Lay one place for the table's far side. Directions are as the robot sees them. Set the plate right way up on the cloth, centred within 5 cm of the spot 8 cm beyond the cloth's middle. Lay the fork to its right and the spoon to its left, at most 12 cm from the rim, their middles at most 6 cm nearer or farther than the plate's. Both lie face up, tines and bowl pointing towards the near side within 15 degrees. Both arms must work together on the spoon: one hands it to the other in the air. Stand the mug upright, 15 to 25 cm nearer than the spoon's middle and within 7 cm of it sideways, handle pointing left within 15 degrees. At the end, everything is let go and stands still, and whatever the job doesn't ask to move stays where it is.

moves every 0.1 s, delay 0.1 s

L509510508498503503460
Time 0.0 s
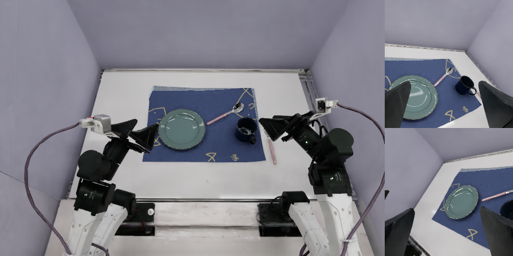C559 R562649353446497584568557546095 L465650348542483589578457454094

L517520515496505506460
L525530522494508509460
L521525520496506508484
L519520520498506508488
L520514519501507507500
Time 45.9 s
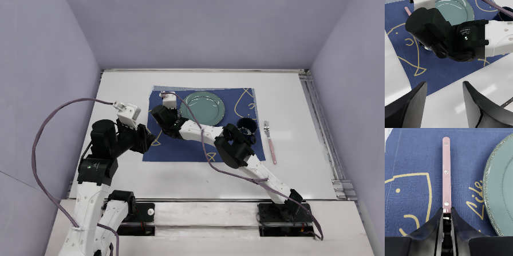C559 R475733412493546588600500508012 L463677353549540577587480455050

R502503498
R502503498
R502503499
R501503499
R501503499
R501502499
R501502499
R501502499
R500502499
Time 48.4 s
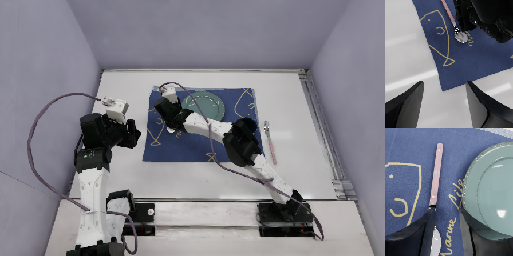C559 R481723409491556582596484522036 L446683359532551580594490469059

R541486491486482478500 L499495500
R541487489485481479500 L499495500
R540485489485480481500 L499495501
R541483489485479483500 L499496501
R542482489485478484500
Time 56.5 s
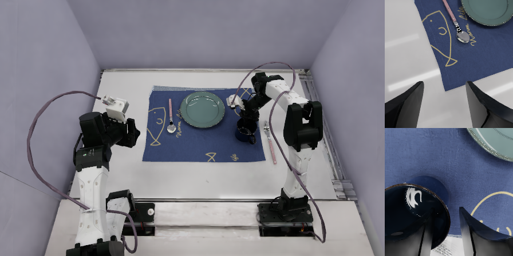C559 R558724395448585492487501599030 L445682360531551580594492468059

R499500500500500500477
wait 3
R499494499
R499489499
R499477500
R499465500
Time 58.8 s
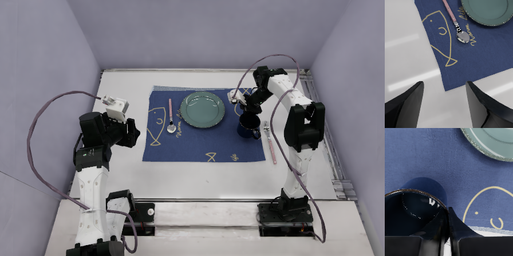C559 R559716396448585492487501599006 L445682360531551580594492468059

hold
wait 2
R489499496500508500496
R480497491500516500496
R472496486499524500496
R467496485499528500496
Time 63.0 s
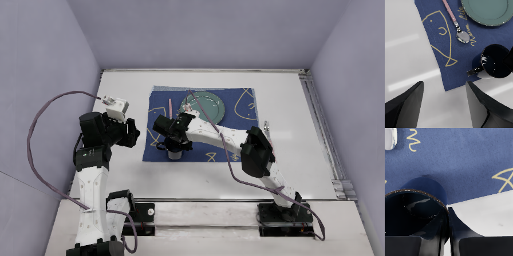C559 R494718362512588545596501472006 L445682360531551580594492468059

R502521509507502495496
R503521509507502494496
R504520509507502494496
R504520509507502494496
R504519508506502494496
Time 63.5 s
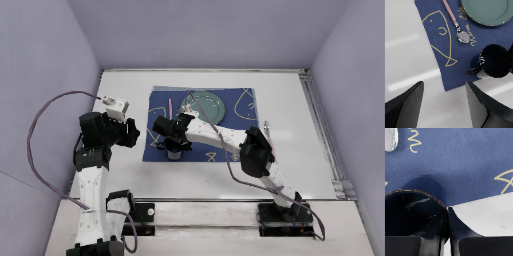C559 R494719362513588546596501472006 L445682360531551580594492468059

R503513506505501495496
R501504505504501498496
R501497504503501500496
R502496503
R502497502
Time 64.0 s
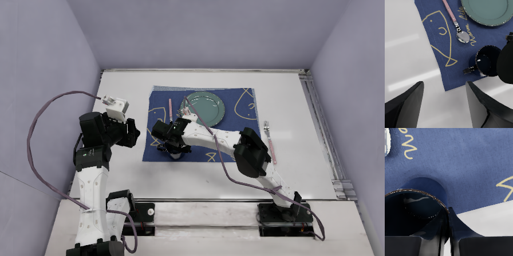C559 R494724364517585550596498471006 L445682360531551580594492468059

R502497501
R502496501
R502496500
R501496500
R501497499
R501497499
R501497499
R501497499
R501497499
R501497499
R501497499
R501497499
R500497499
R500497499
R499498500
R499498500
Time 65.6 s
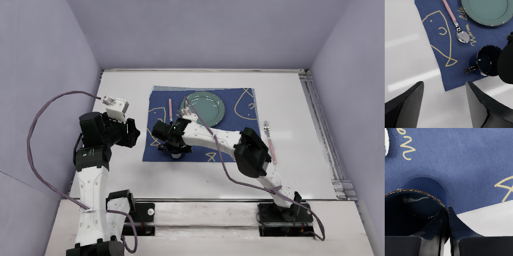C559 R495724363518585550595497470006 L445682360531551580594492468059

R498498500
R498498500
R498499500
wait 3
R499500501500500500540
R498500501500500500540
R498500500500500500534
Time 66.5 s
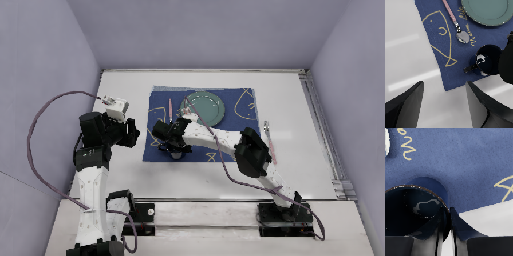C559 R495723363518585550595498470026 L445682360531551580594492468059

R499501500
R499502500
hold
hold
R500502500
R501503500
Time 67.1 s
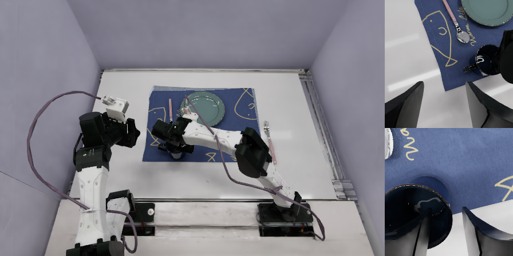C559 R494722364517585551595499470045 L445682360531551580594492468059

R501490500
R501477500
R504465500
R509463499498500498500
R521467498496500497500
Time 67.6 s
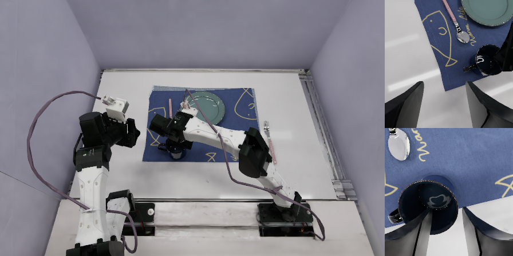C559 R492713365514584552595503470045 L445682360531551580594492468059

R528466499495501498500
R529471500495501499500
R533467503495501502500 L514503503499501500500
R533464503495500504500 L529506507498502500500
R533468501494499505500 L536507509497502500500
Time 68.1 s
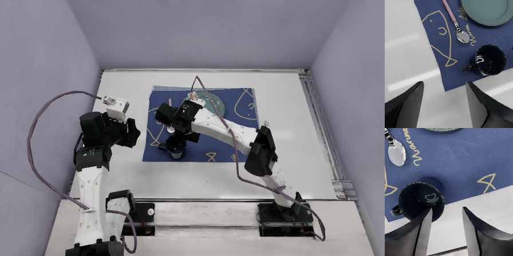C559 R500701366515586550594503467045 L447682360533551579594492466059

R536474500494499504500 L536510512496498500500
R536482499493498503500 L531512514496494501500
R535485499493498502500 L533513515496493501500
R525492498494497501500 L523509513498493501500
R524492499495497502500 L522507514499492500500
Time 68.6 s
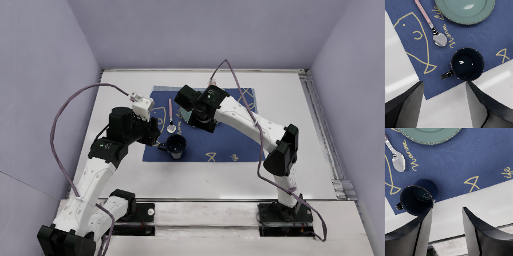C559 R513688369509588547593510464045 L466686362539557572590491458059

R527493498496496502500 L525504514501493500500
R531491500496497504500 L534506515500494500500
R526490502497497504500 L531504513500496500500
R524488504499497506500 L530500515502495499500
R523492504499496506500 L531496516503494499500
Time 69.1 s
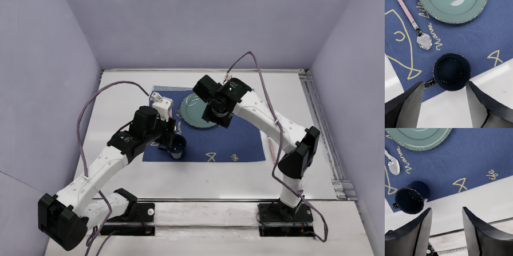C559 R524681369506589546592513463045 L478692364538562569590492458059

R527494504499496505500 L538496516503495499500
R522495505499496505500 L534497514503496499500
R522493506501496506500 L533499513503496499500
R522495506501495506500 L533499513503495499500
R526495507502495506500 L541499512503497499500
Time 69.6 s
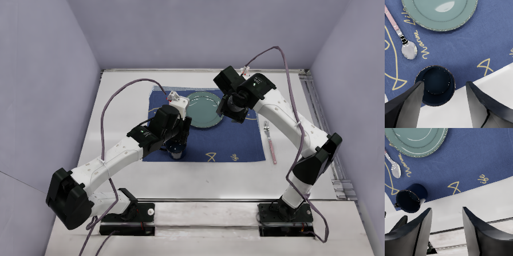C559 R535676371501588547591518463045 L492694367537563568590493458059

R521495507502495505500 L535499511503497499500
R520495507503494505500 L534501510503496499500
R521496508504494505500 L534501509503496499500
R526497509504494505500 L541501509503497499500
R521497509504494504500 L535501508503497499500
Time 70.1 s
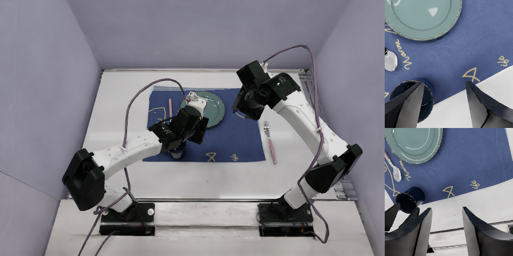C559 R548672373497586550590524463045 L507698368537564567590495456059

R519494510506493504500 L534503507503497499500
R519495510506493504500 L535503506504496499500
R525496512506493504500 L541504506504497499500
R520497511506494503500 L535503505503497499500
R519495511508493503500 L534504504503497499500
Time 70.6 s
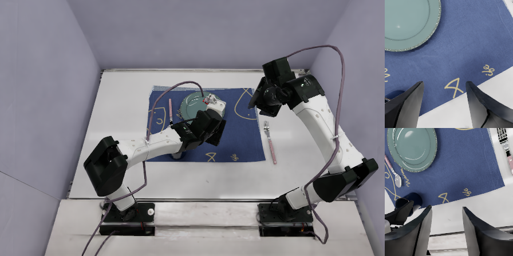C559 R560667375494583556589530465045 L523702368538564567589496454059

R519496512508492502500 L534504503504497499500
R525495514509493502500 L541505502504497499500
R521495514508493502500 L535506501504498499500
R519496514509492501500 L534507501503497499500
R520496514510491500500 L533507501504497499500
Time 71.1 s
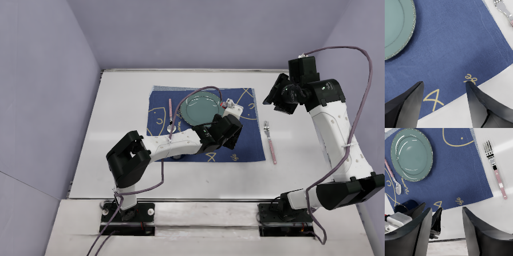C559 R572663376493578563588533468045 L537706367539564566588497452059

R526495516511492500500 L540506501505497499500
R521495515510493500500 L534506499504498499500
R521494516512492499500 L533509497504498500500
R521496516512491498500 L533509497504497499500
R527497517513492497500 L539508498505497499500
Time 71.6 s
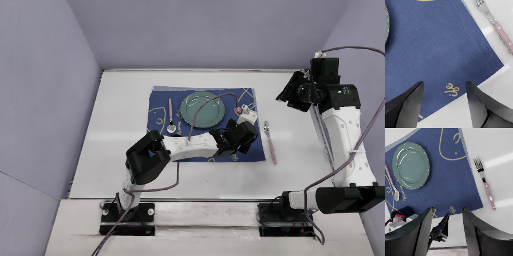C559 R584660378494572569589535472045 L551711365540563567587498450059

R522496517512492497500 L532508497504497499500
R522497518513492496500 L532510496504498500500
R523498519514491495500 L531510496504498500500
R530499519515492494500 L537510496505498499500
R525498518514492494500 L530511494504498500500
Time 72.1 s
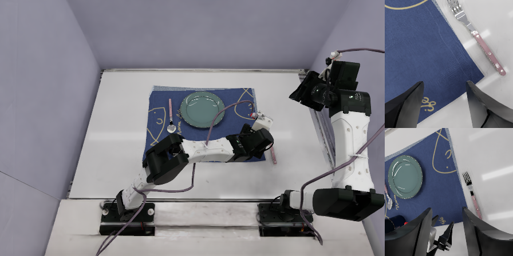C559 R596659380497565576591534475045 L566715363542560568586499448059

R524499519514492492500 L529513492504498500500
R524501520515492491500 L530513493504498500500
R528503520515492491500 L533511494505497500500
R526502519514493492500 L527511494504497501500
R522501519514493491500 L520513493503497502500
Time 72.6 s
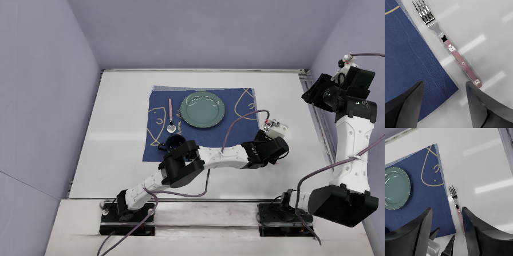C559 R608661382501557582593529479045 L582720360546556569584498446059

R517502518513492491500 L513512495503497503500
R515503516512493492500 L510509497503497502500
R514502515511493493500 L508508498503497502500
R512501513510494493500 L506508498503497503500
R509500512509494494500 L505507498502497503500
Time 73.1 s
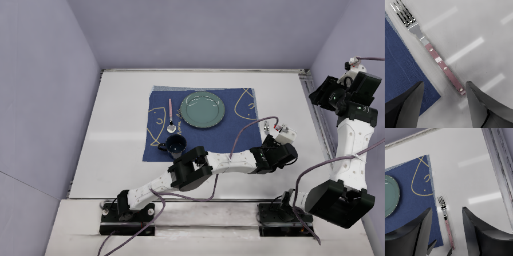C559 R615663385504550587595524482045 L589724358547554570584498445059

R508501511508494494500 L503507498502497503500
R507501511508494495500 L502507497502498503500
R508502510507494495500 L501507497502497503500
R506503510507494496500 L502506498502497503500
R504501509506495496500 L500505498502497503500
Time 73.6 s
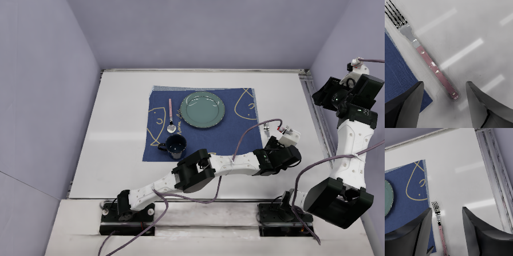C559 R619664386505546589596521483045 L593725357548553570583498445059

R501502509505495497500 L496505499502497503500
R500501508505495497500 L494505499501497503500
R500502507504495498500 L494504500501497503500
R499502507504495498500 L494504500501497503500
R499502507504495498500 L494504500501497503500
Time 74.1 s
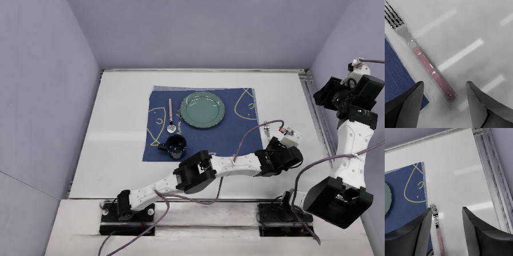C559 R620664386506544590597520484045 L594725356547553570583499445059

R499502506503496498500 L495504500501498503500
R500499505503497499500 L496503500
R501498504502498499500 L498502499
R501499502 L499502500
R501502501
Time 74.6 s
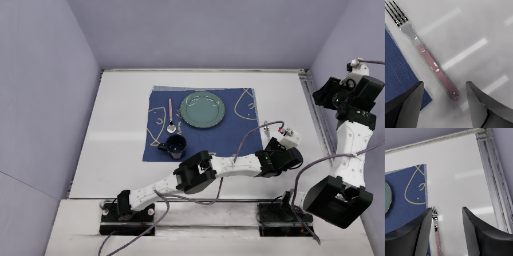C559 R619664388503541591598518489045 L593726356545553572584501446059

R500503500
R500504500
R501504500
R501504500
R501503500
R500503500
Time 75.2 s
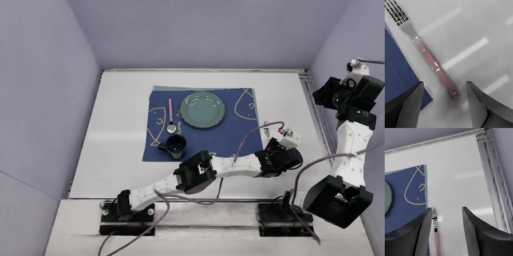C559 R619664388502541591598518490045 L592726356544554572584502447059

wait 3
L499501499500499499500
L497503498
L495506497
L493508496
L494503497
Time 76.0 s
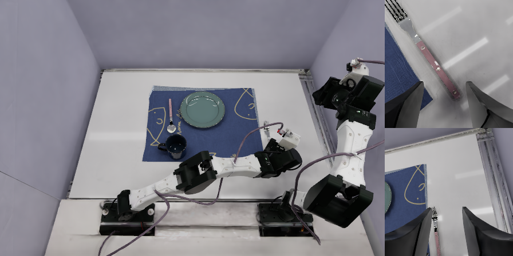C559 R620664388502541591598518490045 L591729356544554572585502447059

L498496498501499497500
L501490500502499495500
L502490500502499495500
L501493500502499496500
L501494500502499497500
